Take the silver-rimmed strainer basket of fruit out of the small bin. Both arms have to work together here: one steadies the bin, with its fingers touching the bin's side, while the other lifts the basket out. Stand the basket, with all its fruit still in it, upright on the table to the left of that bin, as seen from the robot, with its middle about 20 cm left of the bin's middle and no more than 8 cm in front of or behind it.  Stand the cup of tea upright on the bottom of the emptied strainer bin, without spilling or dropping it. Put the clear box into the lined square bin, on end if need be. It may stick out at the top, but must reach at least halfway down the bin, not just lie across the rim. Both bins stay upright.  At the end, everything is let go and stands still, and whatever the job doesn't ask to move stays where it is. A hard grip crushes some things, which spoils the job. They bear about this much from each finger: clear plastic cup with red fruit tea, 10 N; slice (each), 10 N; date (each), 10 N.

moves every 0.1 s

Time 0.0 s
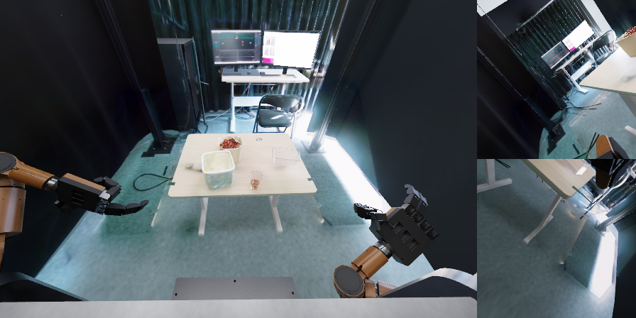C541 R636640341500562579400500500150e640633250 L373639365501534594600497500151e332625289 E500541

L502499502501501500500e501500501
L508497506503503501500e502500505
L516495511506506501500e505499511
L525492516510509501500e508498516
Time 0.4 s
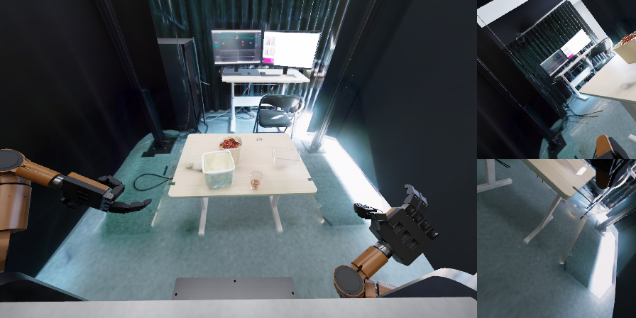C541 R636640341500562579400500500150e640633250 L378637368507526596600499493151e333624292 E500541

L532488520512512503500e509496521
L537484522514514504500e510494526
L543480522517516504500e512492527
L547476521520519504500e513490529
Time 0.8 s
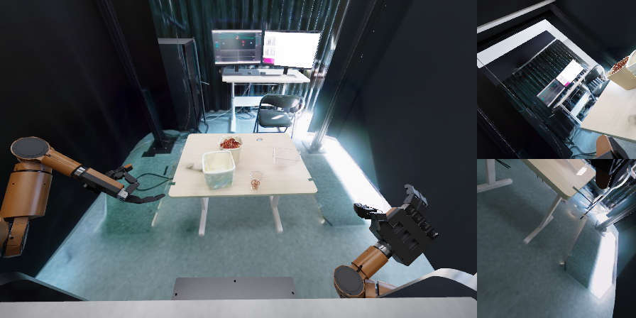C541 R636640341500562579400500500150e640633250 L396629378530502595595510470151e338621303 E500541

L550474519521520505500e514487531
L551472516522521507500e515484532
L551469511525523508500e514481532
L549469507525523509500e513478530
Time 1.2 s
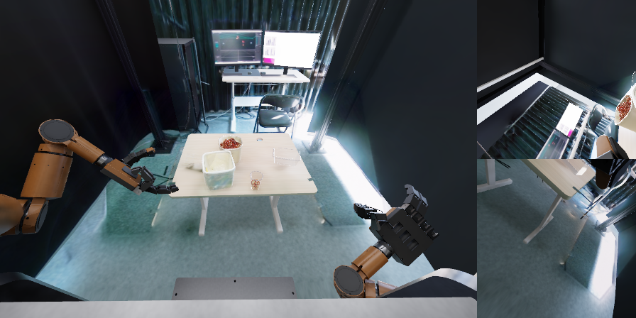C541 R636640341500562579400500500150e640633250 L418617384562476574577536447151e344614317 E500541

L546472503525523510500e513476529
L542473500526524510500e512474526
L537476497525523511500e510473524
L531478495524521512500e509472522
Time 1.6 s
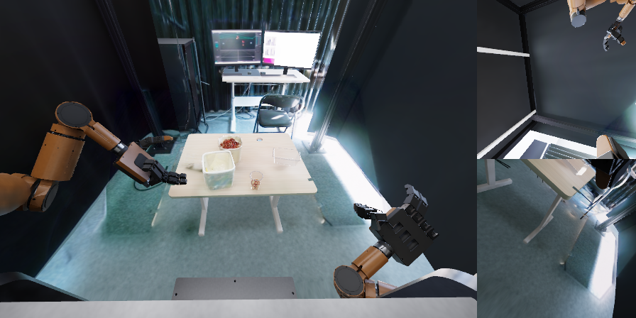C541 R636640341500562579400500500150e640633249 L436606383588467534547569445151e349603328 E500541

L525481494523521512500e508472520
L519485495521520512500e506472517
L514489496519517513500e505474514
L509490497517514512500e504477511
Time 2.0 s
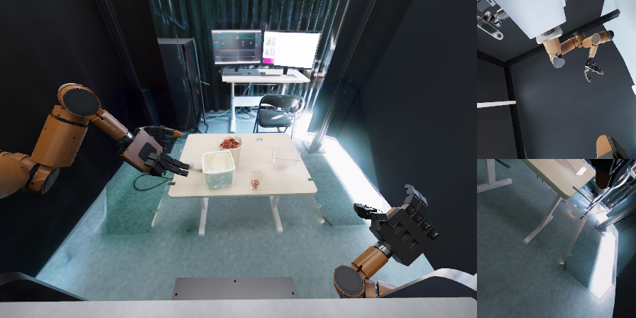C541 R636640341500562579400500500150e640633249 L444601381598481497516591462151e351591335 E500541

L506492498514512510500e502481508
L503495499511510508500e501484506
L501496499508507506500e500489504
L501498500504504503500e501494502
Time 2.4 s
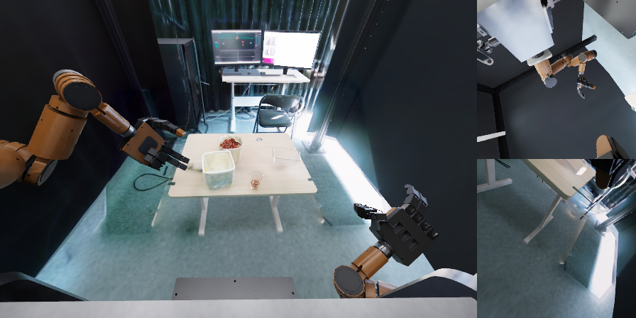C541 R636640341500562579400500500150e640633249 L445599381598494481501597475151e352585338 E500541

Le500498501
hold
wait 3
R499500501e500500500
R497499505501498500500e500500501
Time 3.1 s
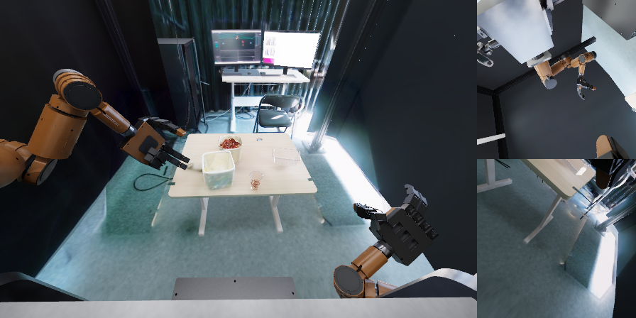C541 R636640341499561579400500499150e640633250 L445599381598494480501597475151e352585338 E500541

R495497511501496501500e501500502
R492495516502495501500e501501503
R489493520503493502500e501501504
R486492524503491502500e502501505
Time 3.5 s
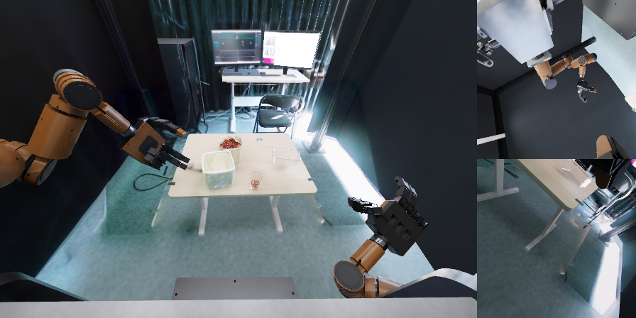C541 R631637349489558580401497489150e641633251 L445599381598494480501597475151e352585338 E500541

R483490527504490502500e502501506
R481488529504488502500e502501507
R478486531504487502500e503501507
R475485532505486502500e502502509
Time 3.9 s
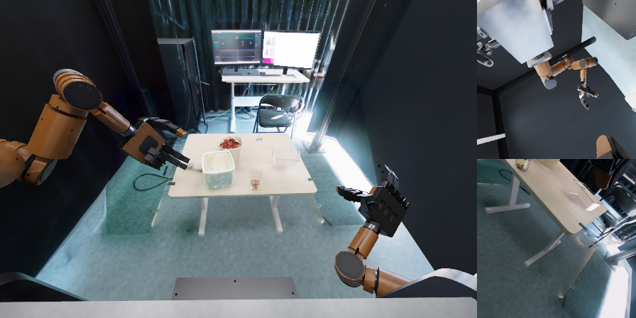C541 R621632362471552580405495469150e642634254 L445599381598494480501597475151e352585338 E500541

R473482532505485502500e502502509
R471481530504485502500e502502509
R469479529504484502500e502502510
R467478527504483502500e503501511
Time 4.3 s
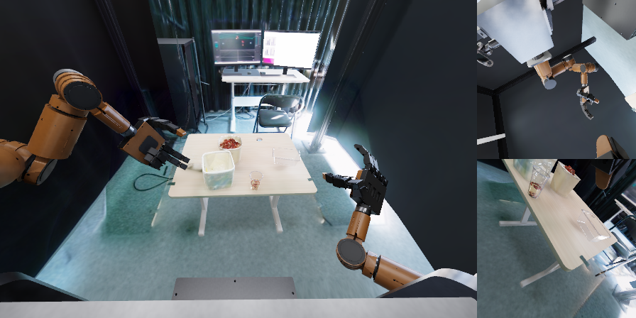C541 R607623376449546573417495445150e643635258 L445599381598494480501597475151e352585338 E500541

R466478524504483501500e503501511
R465478522504482500500e503501511
R466479519503482500500e503501511
R467480516502483500500e502501511
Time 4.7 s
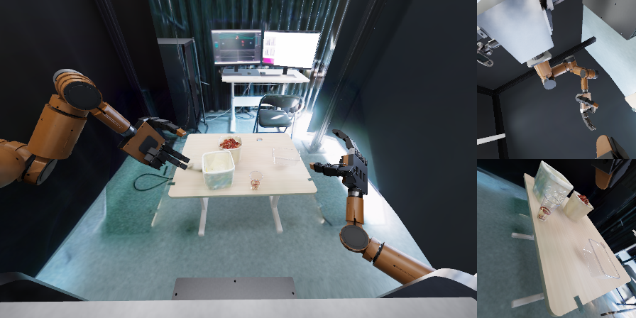C541 R590614385430542557436497423150e644635263 L445599381598494480501597475151e352585338 E500541

R467481513501483499500e502501512
R468484509500483498500e503500511
R471486506499483498500e503500511
R474488504499484498500e503500511
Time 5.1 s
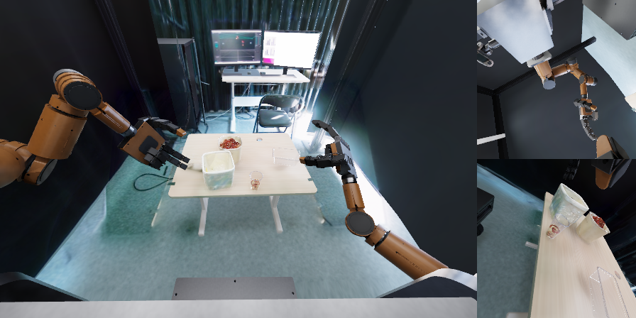C541 R575608388418544535459498409150e645635268 L445599381598494480501597475151e352585338 E500541

R476491502498486497500e502500512
R478494501497486496500e502500512
R482496499496487497500e502500511
R486499499495489496500e502500510
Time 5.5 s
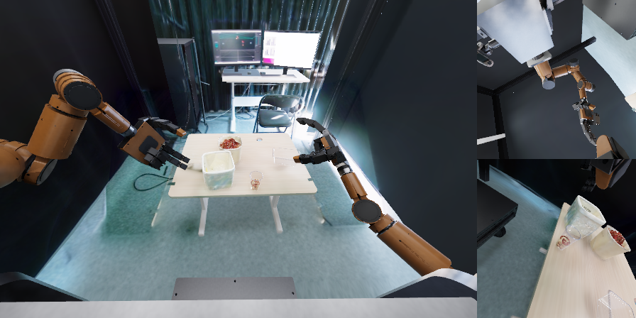C541 R566606388415550514480493402150e646635273 L445599381598494480501597475151e352585338 E500541

R488500498495489496500e501500511
R491502497495490496500e502499510
R494504497494492495500e502499510
R497505498493493495500e501499509
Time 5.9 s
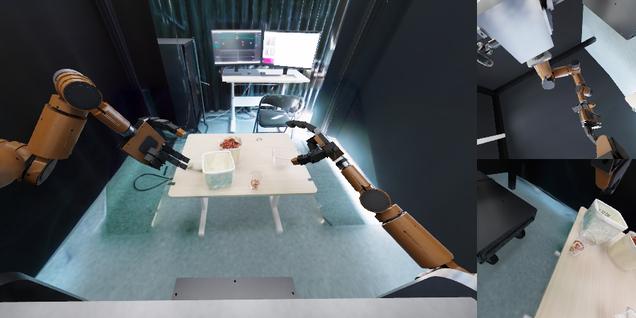C541 R562608386418557496494484401150e647635277 L445599381598494480501597475151e352585338 E500541

R498505496493493497500e501499508
R501505496494495497500e502499508
R503506498494496496500e501499508
R504506499494497496500e500499507
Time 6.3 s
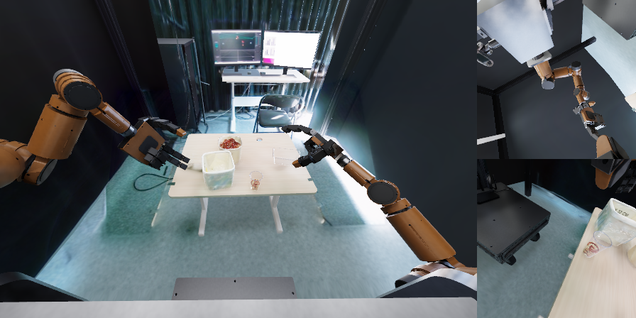C541 R562611384422560483501474404150e647634280 L445599381598494480501597475151e352585338 E500541

R503505498494498498500e501499506
R504505498496498497500e501499505
R504504498496498497500e500499504
R503503499497499499500e500500503
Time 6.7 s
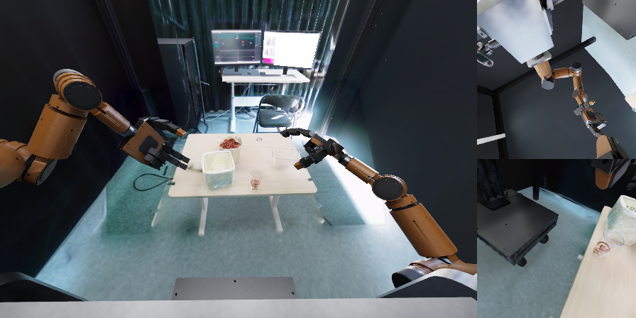C541 R563613383425561476503467406150e648634282 L445599381598494480501597475151e352585338 E500541

R503501500498500499500e500500502
R502501500e500500502
Re500500501
hold
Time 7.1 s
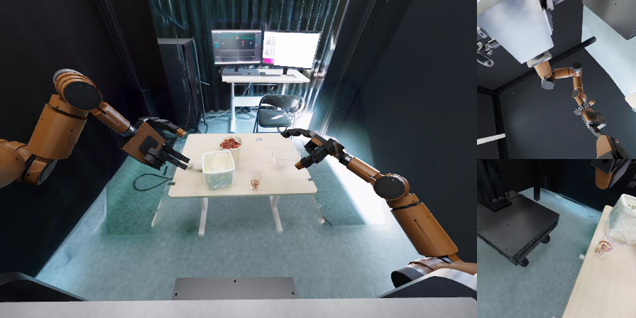C541 R564613383425561475503465406150e648634283 L445599381598494481501597475151e352585338 E500541

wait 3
B504496504
B508493507
B511490511
B514487512
B516486514
B516486514
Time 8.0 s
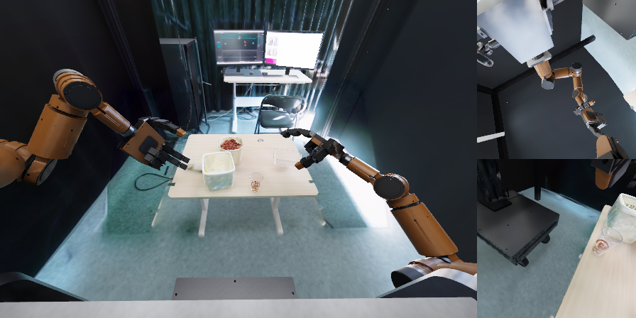C540 R562611383425561475503465406150e646631284 L443596380598494481501597475151e350582337 E500541

B517486515
B517486515
B517485515
B517485515
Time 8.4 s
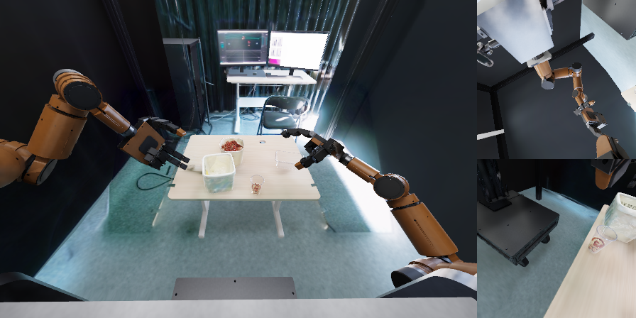C541 R564614381425561475502465406150e647635281 L445599379598494480501597475151e351585337 E500541

B516485515
B516485515
B516485515
B516486515
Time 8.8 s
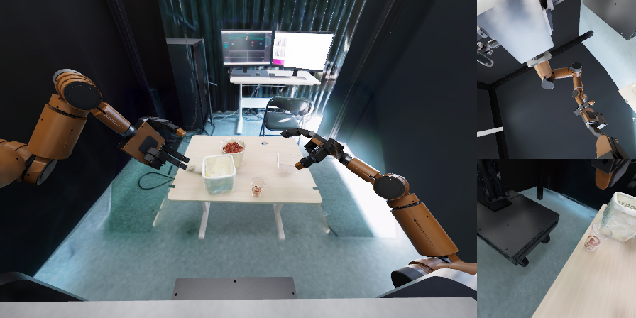C541 R564612380425561475503465406150e649633281 L445597377598494481501597475151e353583334 E500541

B517486515
B517486516
B517485515
B516485515
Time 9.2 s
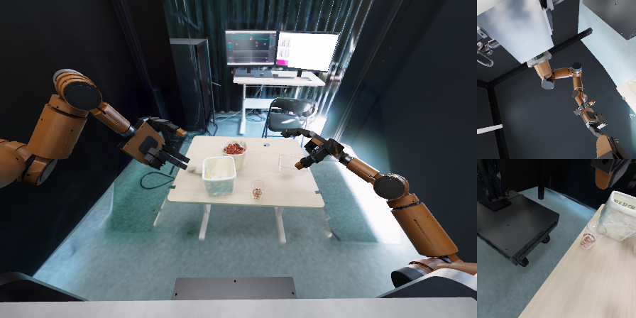C541 R564612383425561475503465406150e649633284 L446597380598494481501597475151e353583337 E500541

B516485516
B516485515
B516485515
B516485515
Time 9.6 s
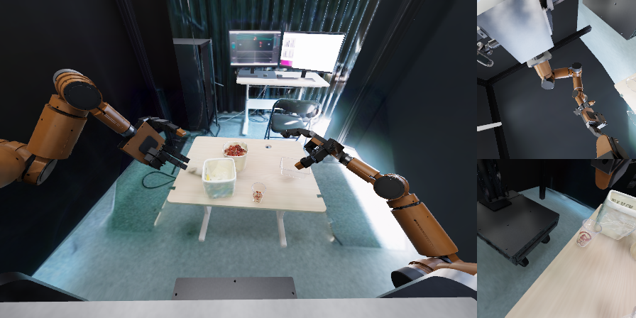C541 R564612383425561474504465406150e649633284 L446597379598494482501597475151e353583336 E500541

B517485515
B517486515
B517486515
B516486516
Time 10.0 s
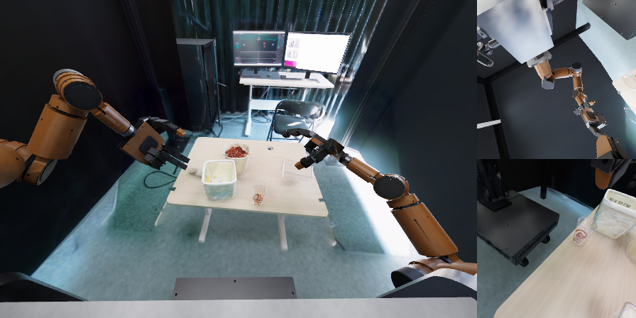C541 R565613381425561474504465406150e649634282 L446599378598494481501597475151e353585334 E500541

B516485516
B516485516
B516485515
B516485515
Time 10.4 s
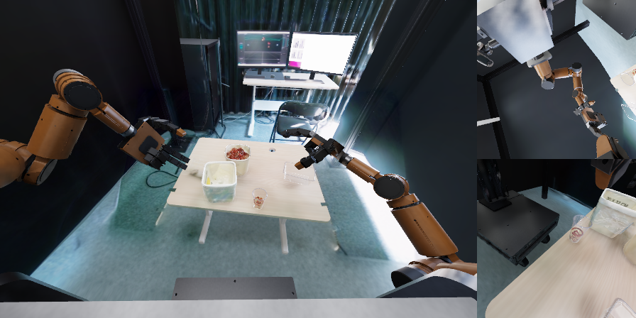C541 R562612380425561474504465406150e647633281 L443597376598494482501597475151e350583332 E500541

B516485515
B516485515
B517485515
B517485515
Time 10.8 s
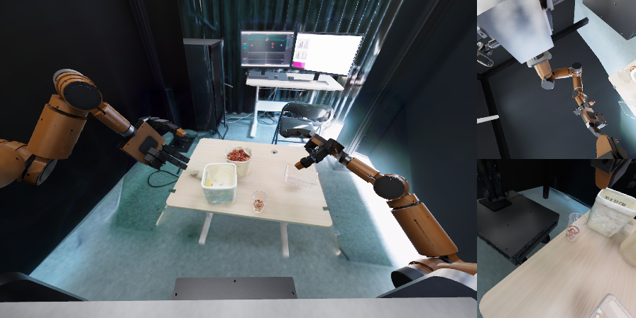C540 R564611383426561474504465406150e649632285 L445597379598494482501597475151e353582334 E500541

B517485515
B516485515
B516485515
B516485515
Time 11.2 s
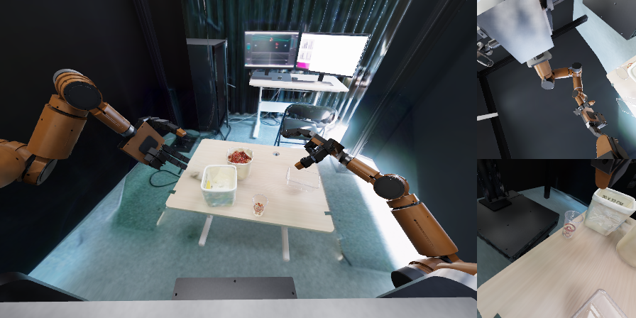C541 R560610387425561474504465406150e644630288 L441595383598494481501597475151e348581340 E500541

B516485515
B516485515
B516485516
B516486516
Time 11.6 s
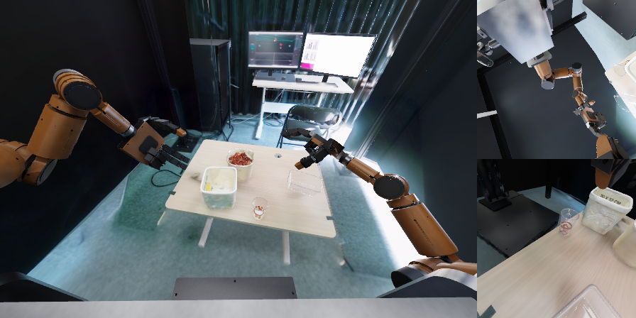C541 R562612382425561474504465406150e647632282 L443597378598494481501597475151e350583335 E500541

B516486515
B516486515
B516485515
B516485515
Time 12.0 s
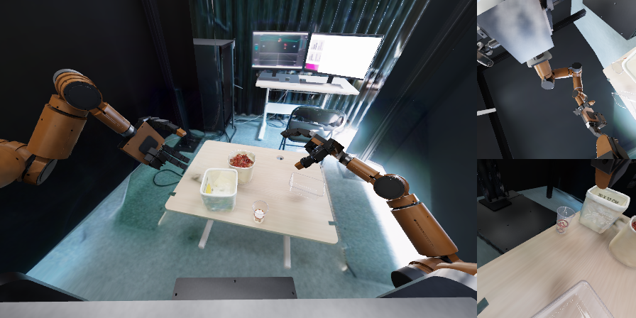C541 R563612384425561474504465406150e648633285 L444597380598494482501597475151e351583337 E500541

B516485515
B516485515
B516485515
B516485515
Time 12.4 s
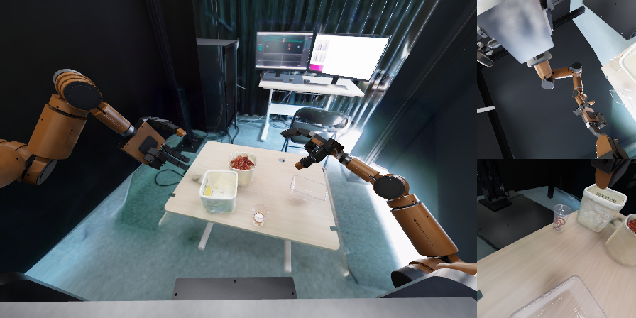C542 R562616381425561475502465406150e645636281 L443601379598494480501597475151e350587337 E500541

B516485516
B516485515
B516485515
B516485516
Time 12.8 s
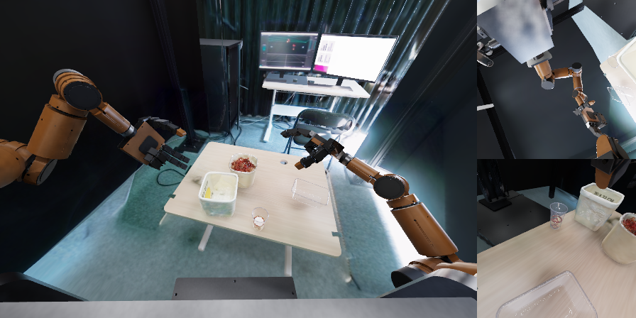C541 R562613382425561475503465406150e647633283 L444598379598494481501597475151e351584336 E500541

B516485515
B516485515
B516485515
B516485515
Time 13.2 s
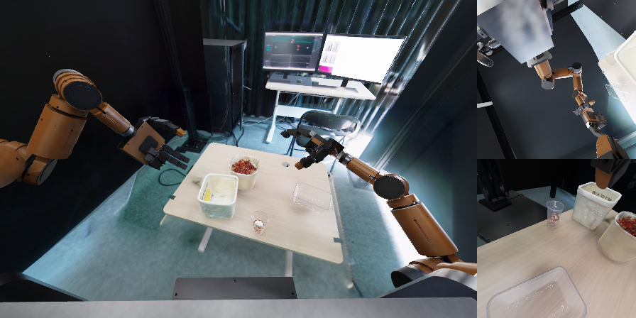C542 R565615381425561475503465406150e649635281 L446600377598494481501597475151e353586334 E500541

B516485515
B516485515
B516485515
B516485515
